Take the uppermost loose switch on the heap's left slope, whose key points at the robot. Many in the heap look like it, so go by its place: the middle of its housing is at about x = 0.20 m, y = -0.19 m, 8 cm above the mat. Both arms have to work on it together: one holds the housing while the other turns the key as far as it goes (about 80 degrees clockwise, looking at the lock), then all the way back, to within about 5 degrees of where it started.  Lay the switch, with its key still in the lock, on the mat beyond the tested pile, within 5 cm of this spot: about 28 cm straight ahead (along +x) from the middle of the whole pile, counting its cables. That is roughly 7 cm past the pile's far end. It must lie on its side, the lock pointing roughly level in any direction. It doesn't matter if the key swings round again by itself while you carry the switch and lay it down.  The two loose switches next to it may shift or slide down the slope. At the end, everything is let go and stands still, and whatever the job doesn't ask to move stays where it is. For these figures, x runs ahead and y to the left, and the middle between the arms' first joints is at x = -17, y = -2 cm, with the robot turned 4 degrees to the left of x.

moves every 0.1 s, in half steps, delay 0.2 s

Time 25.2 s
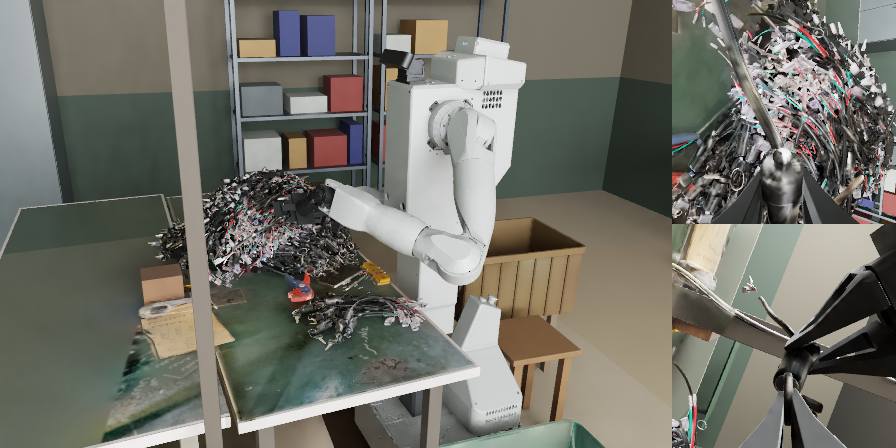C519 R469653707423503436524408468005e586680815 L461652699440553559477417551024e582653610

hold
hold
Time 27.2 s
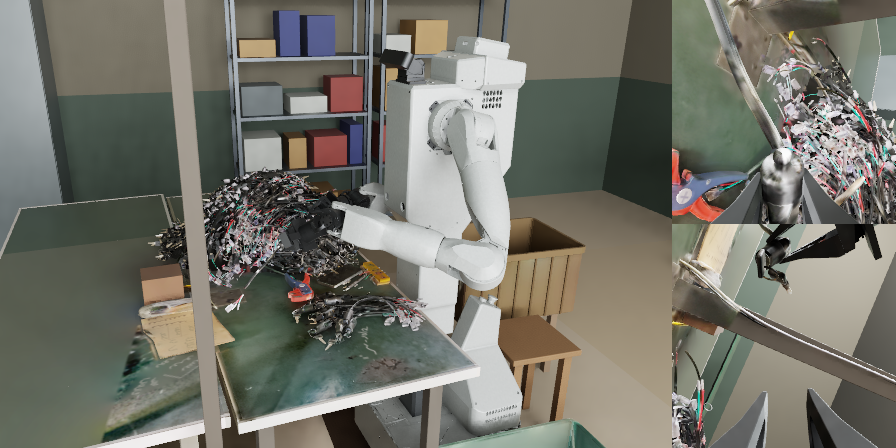C519 R478654713424504435525409466024e594675824 L459667674426556538458418538024e598658612

L502546465502488494490
L501556473504490495490
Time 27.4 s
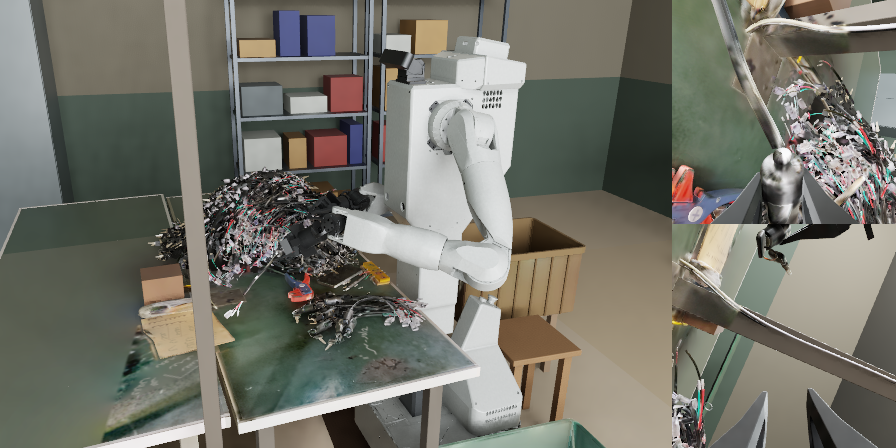C519 R478654713424504435525409466024e594675824 L458670665424557531454419536024e600659614

L497558454501486496490
L498544459499488496490e516522527
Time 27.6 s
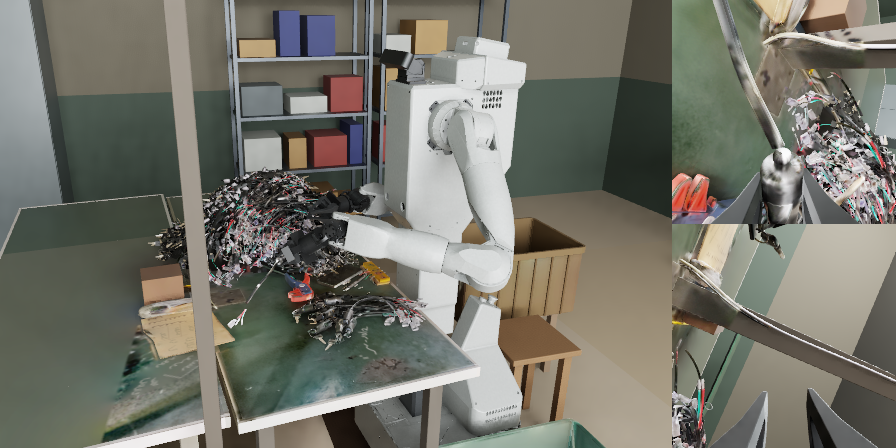C519 R478654713424504436525409466024e594675824 L458674663424558529452419533024e602660616

L501544462499488496490e516528533
L498550465503488497490
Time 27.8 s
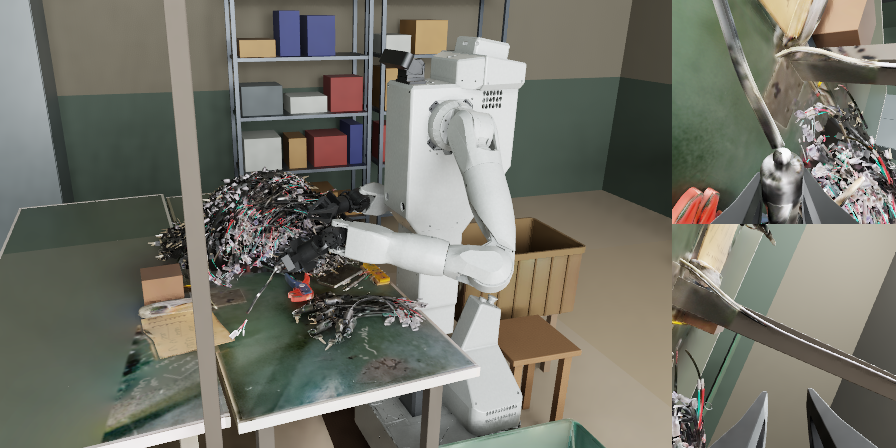C519 R478654713424504436525409466024e594675824 L458679657423558525449420531024e604661617

L499564461504488495490
L501550467499490496490
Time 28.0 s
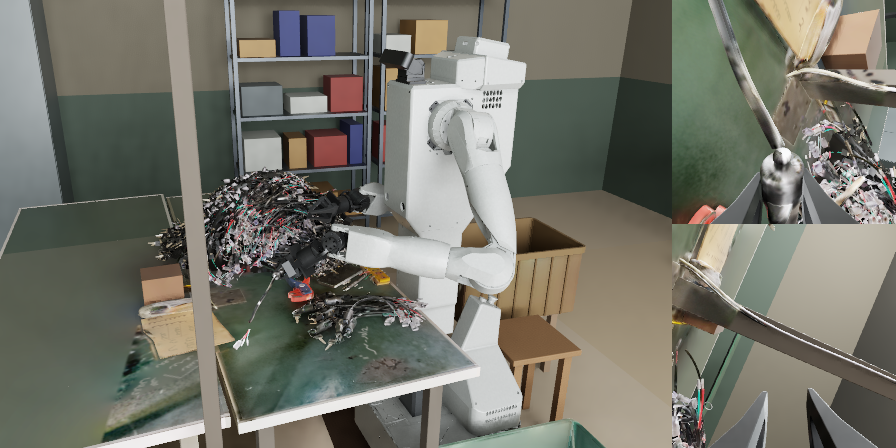C519 R478654713424504436525409466024e594675824 L457682653422558522448420528024e605664619

L498544463499490497490e508522531
L495546462501490498490e505528538
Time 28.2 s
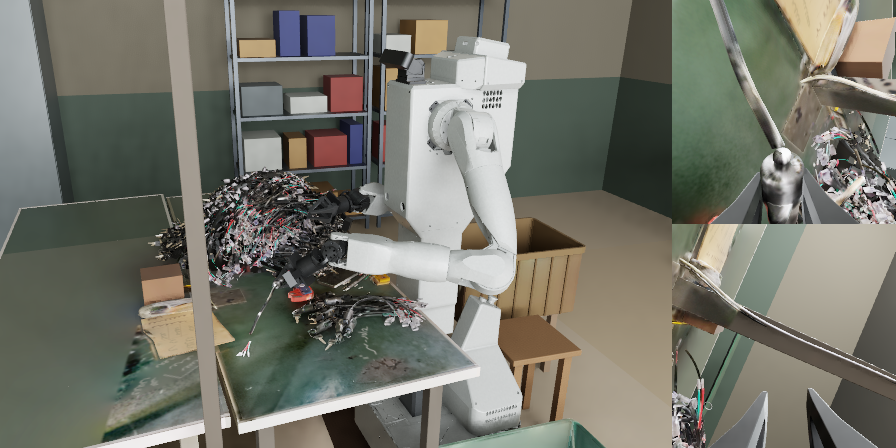C519 R478654713424504436525409466024e594675824 L457689650422560520445420525024e606665621

L493562461503488499490
L502556484501494496490
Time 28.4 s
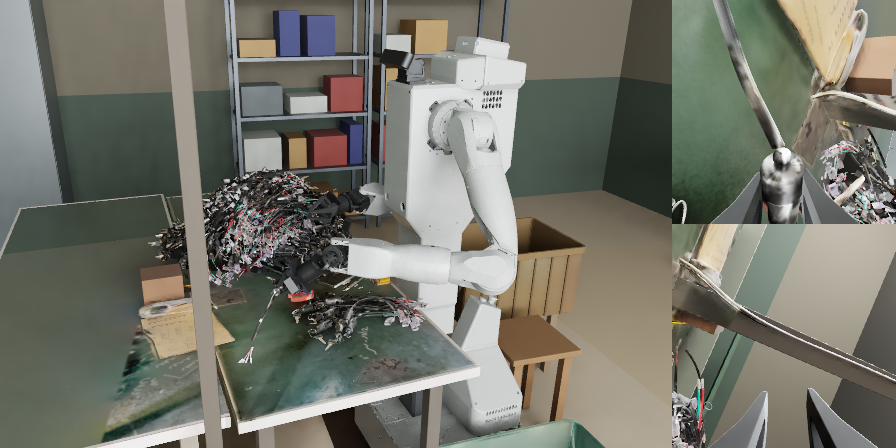C519 R478654713424504436525409466024e594675824 L456691645421560515444420524024e607666623

L501550485
L495542485e496516524
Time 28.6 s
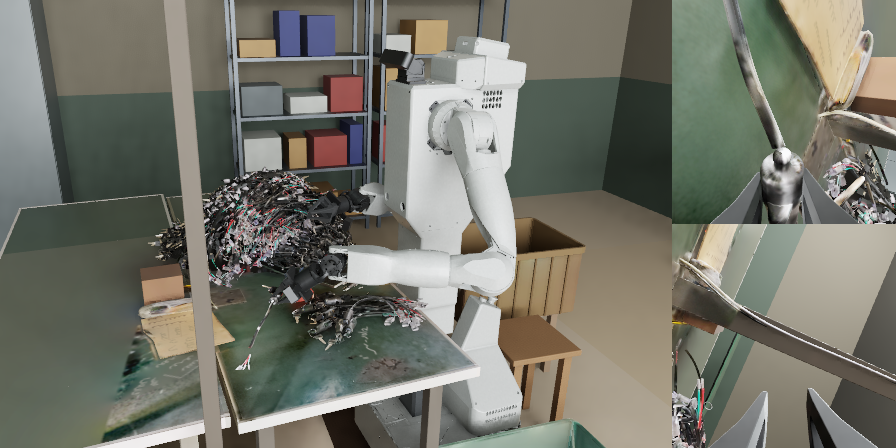C519 R478654713424504436525409466024e594675824 L456697641421560513443421521024e607668626

L493542483501500498490e494518530
L495538490
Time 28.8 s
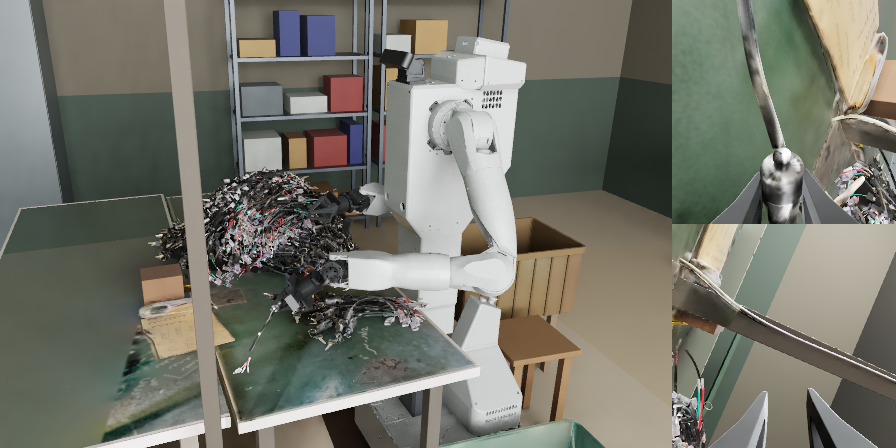C519 R478654713424504436525409466024e594675824 L456701639421561513442421521024e607669627

L498532499
L501526498
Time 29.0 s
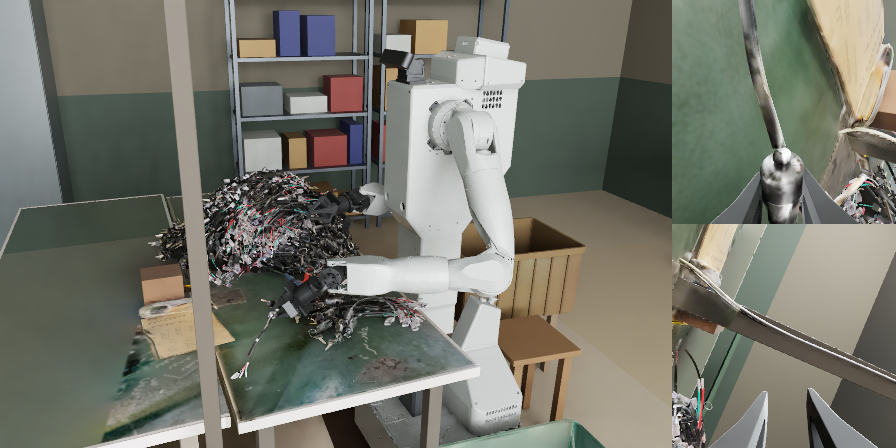C519 R478654713424504436525409466024e594675824 L455704636421560511442421520024e606670629

L499520497
L500518500
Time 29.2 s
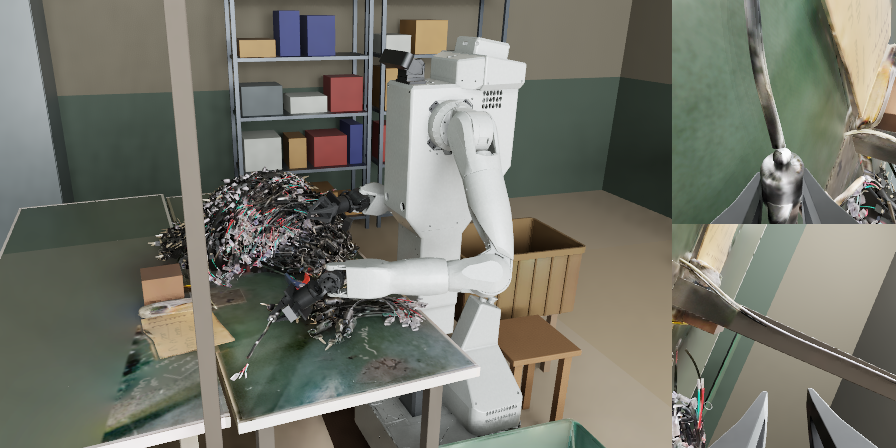C519 R478654713424504436525409466024e594675824 L454707636421561512442421520024e606671630

L499518502e496510516
L499518504e496510516
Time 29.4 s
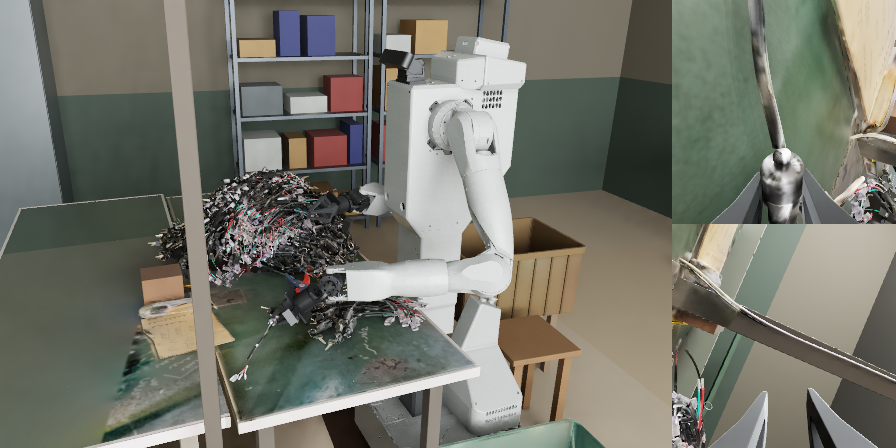C519 R478654713424504436525409466024e594675824 L455709635422561512442421519024e606671630

L497518503
L501516503
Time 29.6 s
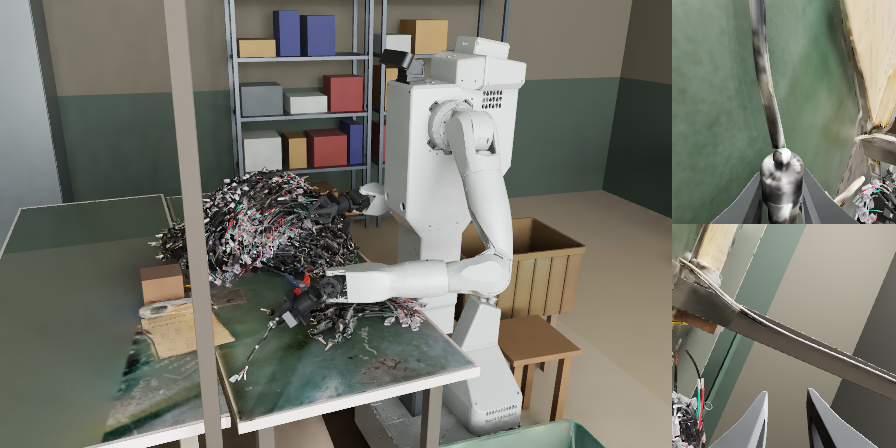C519 R478654713424504436525409466024e594675824 L454710634422561512442421520024e605672631

L502510501
L502506505
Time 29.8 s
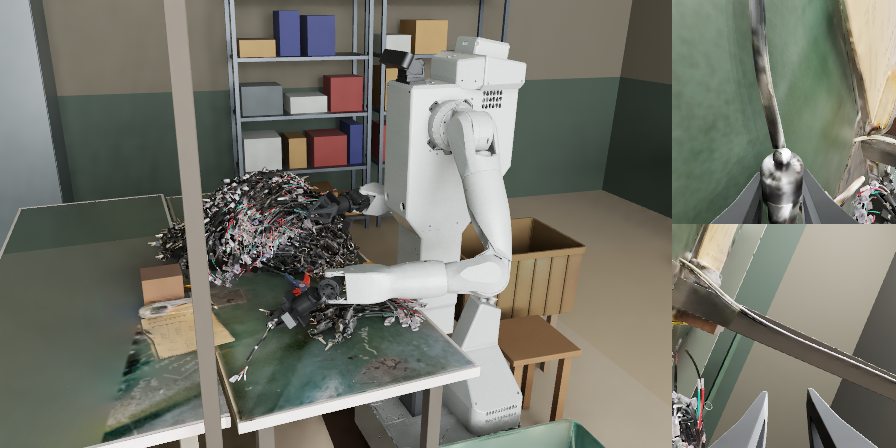C519 R478654713424504436525409466024e594675824 L454711634421561512442421520024e605672632

L502504505
L502504507
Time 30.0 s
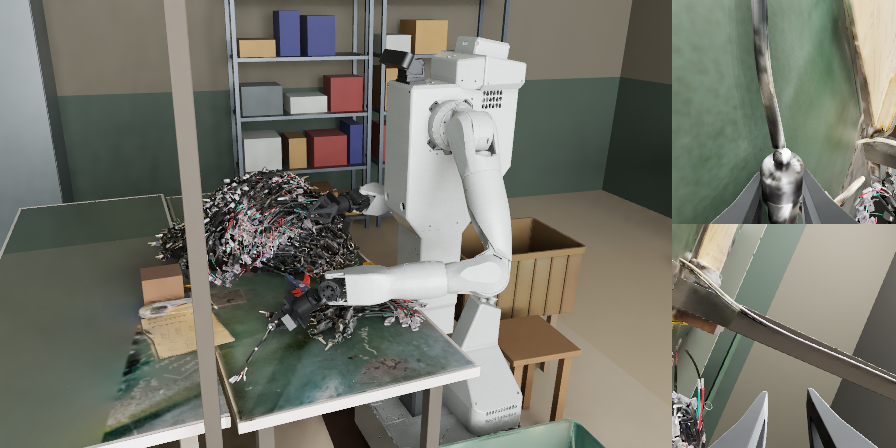C519 R478654713424504436525409466024e594675824 L454712634421561512442421519024e605672632

L502504505
L501504504
L501502504
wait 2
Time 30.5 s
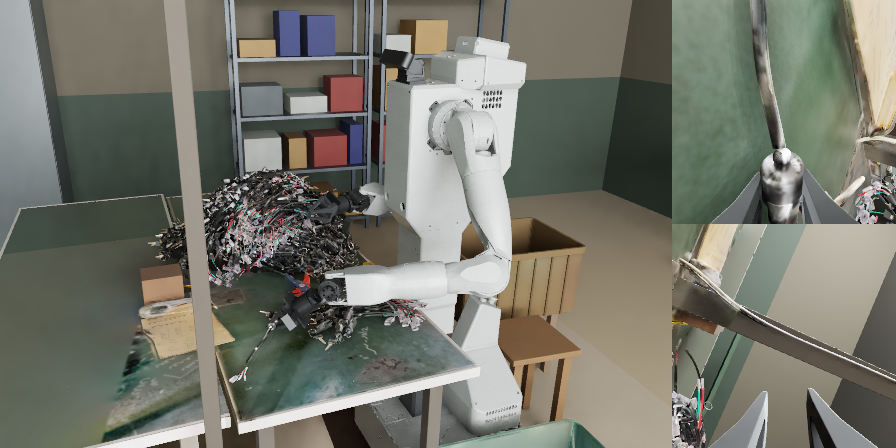C519 R478654713424504436525409466024e594675824 L454712634421560512442421520023e605672632

L499500502500498500514
L500500500500498500512
L511490500500500500511
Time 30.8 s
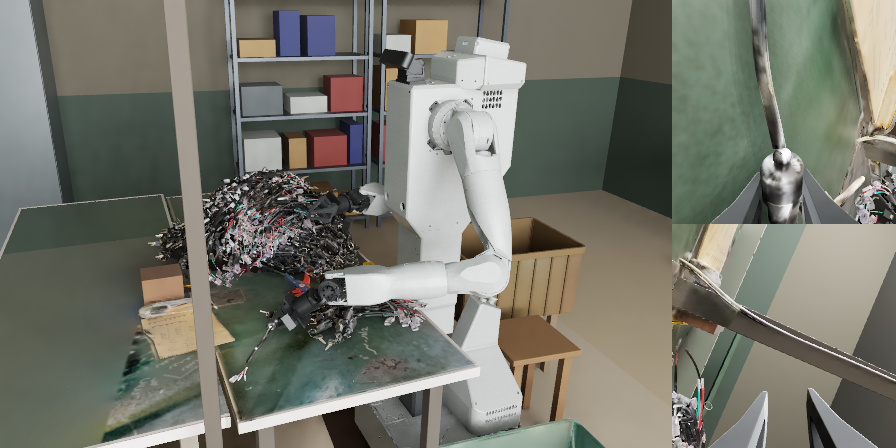C519 R478654713424504436525409466024e594675824 L454712634421560512442421520024e605672632

L521482495
L546452489
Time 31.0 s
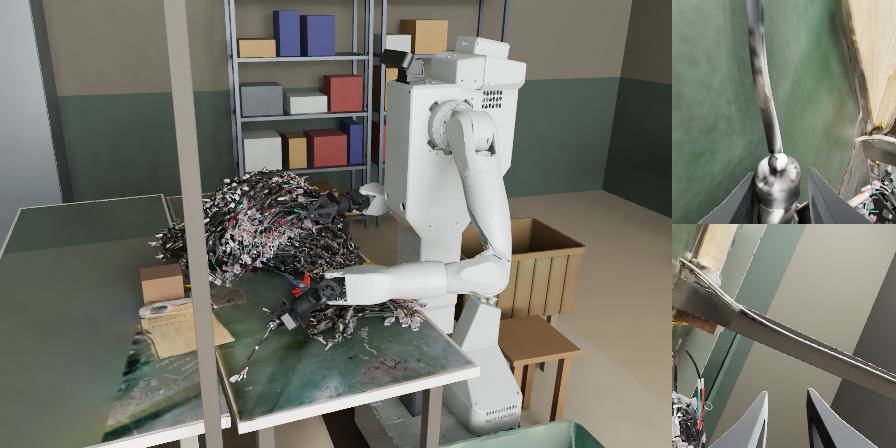C519 R478654713424504436525409466024e594675824 L454711635421560512443421520033e605672632

L565426479
L559418479e560484486
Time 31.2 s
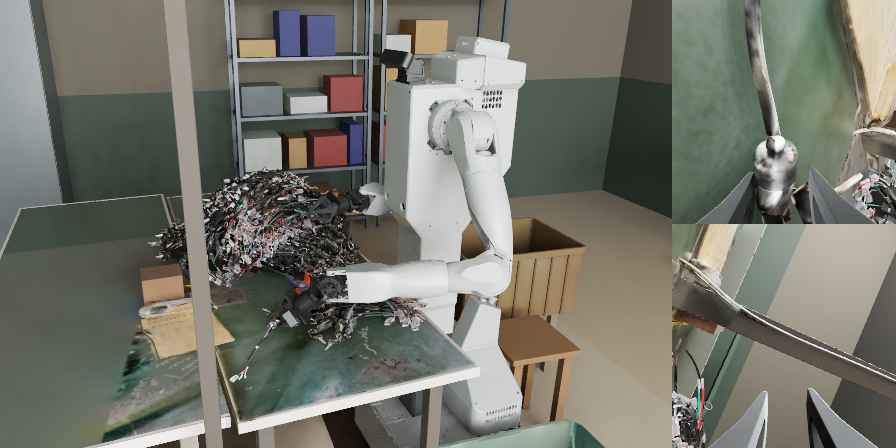C519 R478654713424504436525409466024e594675824 L456709636422560514442421520033e608672632

L547432483e546492497
L524466498
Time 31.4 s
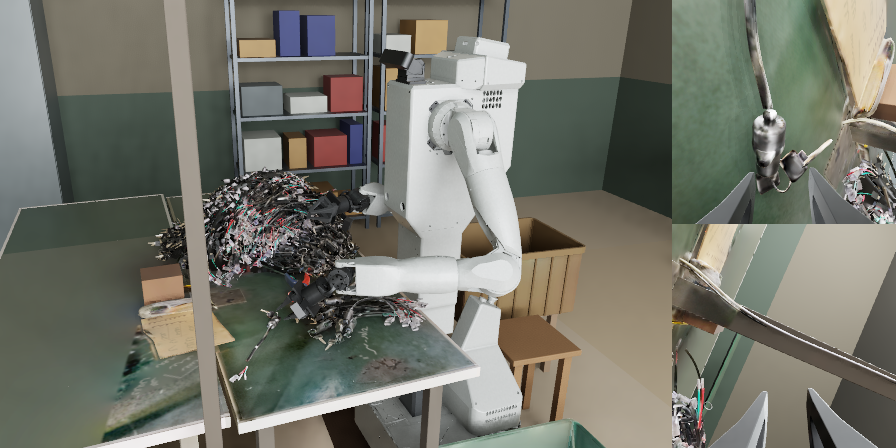C519 R478654713424504436525409466024e594675824 L462701634421560513443421520033e613670629

L511494510
L503502503
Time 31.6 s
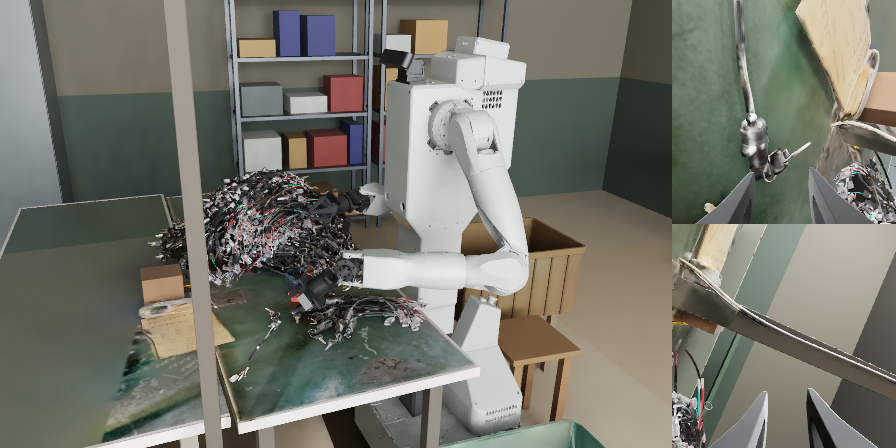C519 R478654713424504436525409466024e594675824 L465695631421560511443421521033e616669629

hold
hold
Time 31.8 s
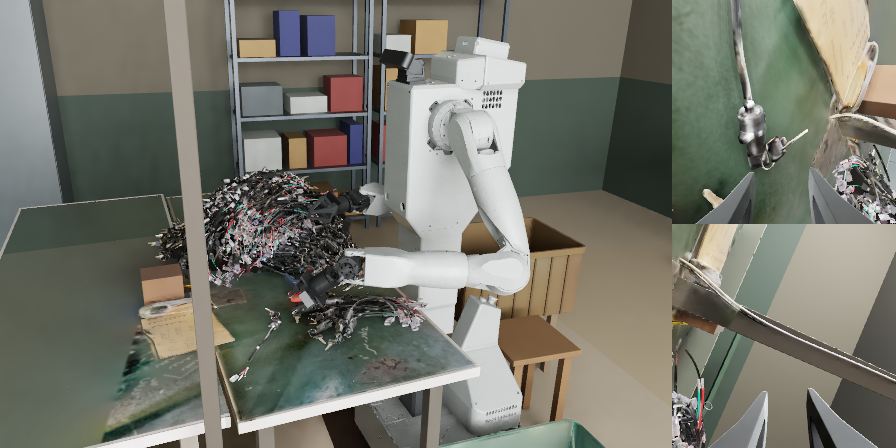C519 R478654713424504436525409466024e594675824 L466694633421560512443421521033e617669629

hold
hold
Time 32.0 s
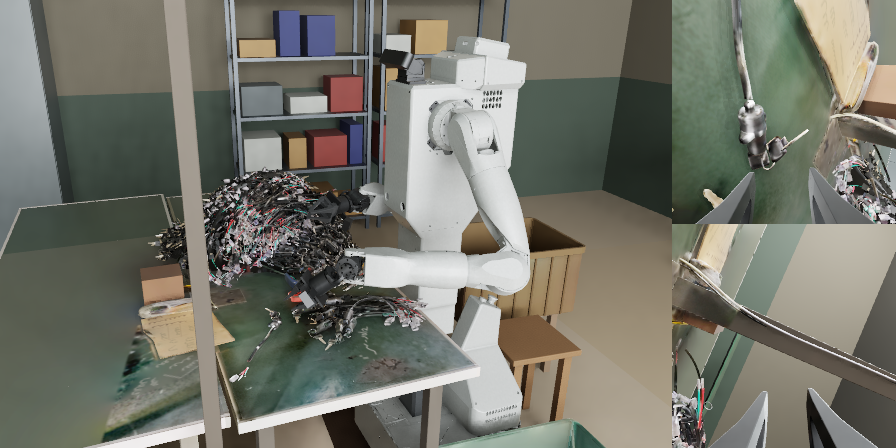C519 R478654713424504436525409466024e594675824 L466694633421560513443421521033e617669629

hold
hold
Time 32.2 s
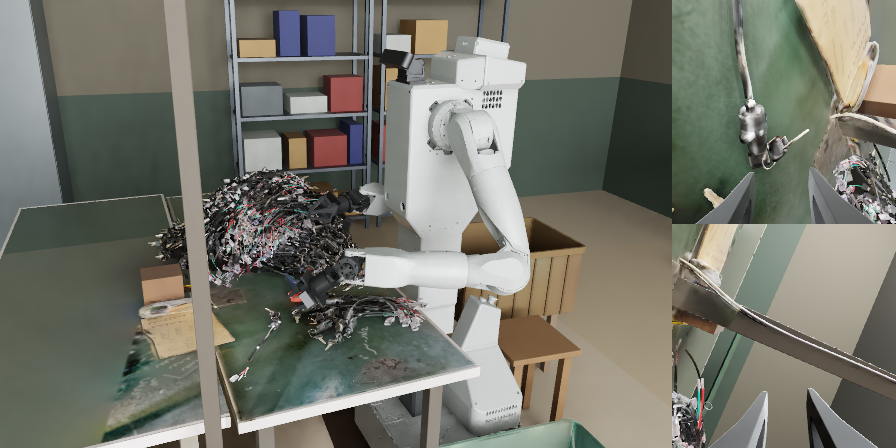C519 R478654713424504436525409466024e594675824 L466694633421560513443421521033e617669629

hold
hold
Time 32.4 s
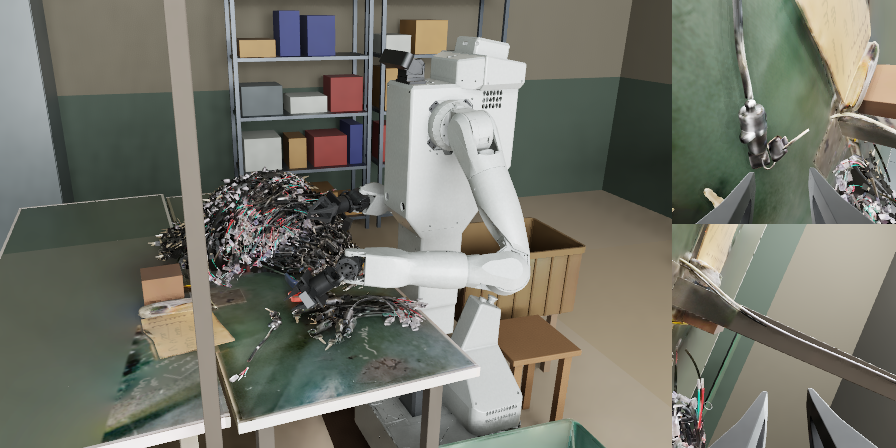C519 R478654713424504436525409466024e594675824 L466695633421560513443421521033e618669629

hold
hold
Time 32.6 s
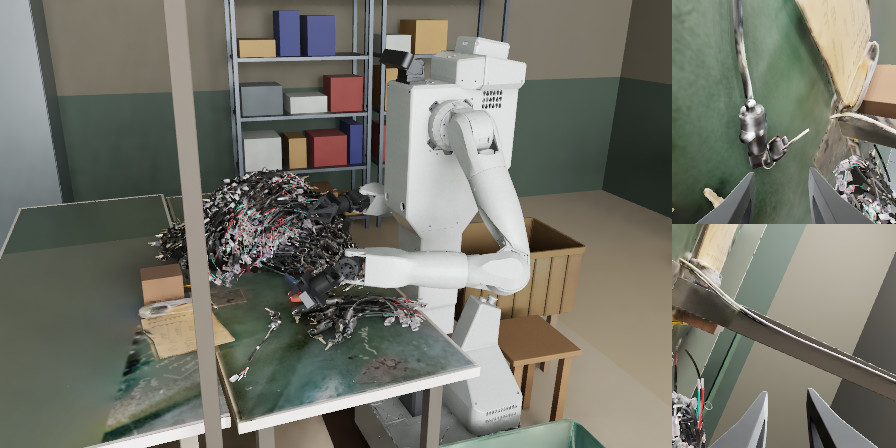C519 R478654713424504436525409466024e594675824 L466695633421560513443421521033e618669629

hold
hold
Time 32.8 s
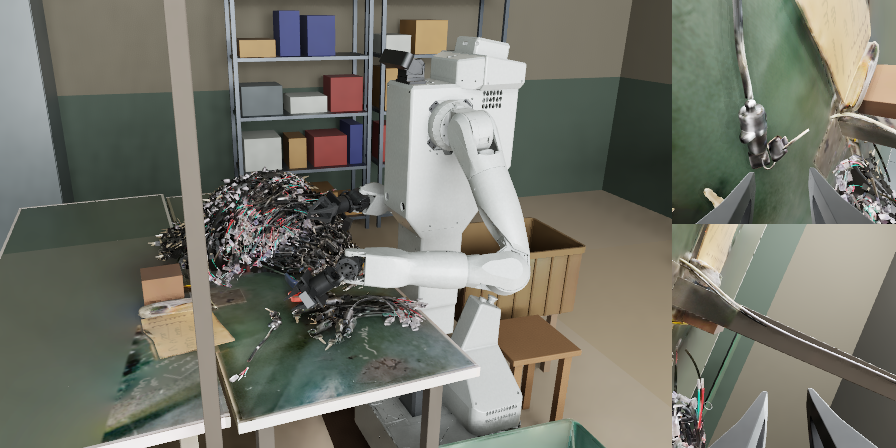C519 R478654713424504436525409466024e594675824 L466694633421560513443421521033e618669629

hold
hold
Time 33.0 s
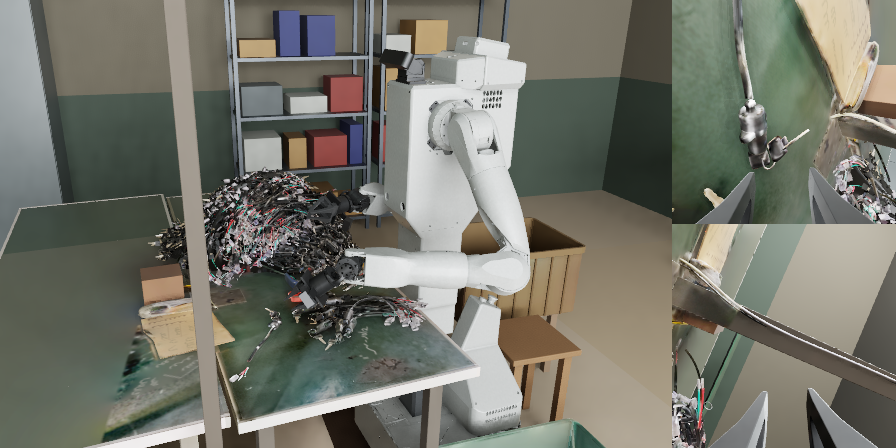C519 R478654713424504436525409466024e594675824 L466694633421560513443421521033e618669629

done
